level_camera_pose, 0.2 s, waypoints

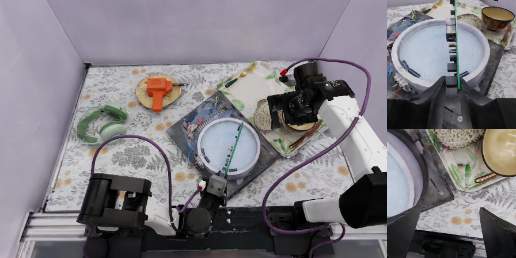R 290 667 417, -6 91 41, 99 0 16, 84. L 75 716 258, 40 -1 92, 91 -7 -40, 17. Camera 847, -2 86 51, 100 2 0
R572667354494591541599500516084 L519679314540499592591493460017

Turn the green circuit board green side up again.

R572667354494591540599500515084 L524677313537498593570435471000
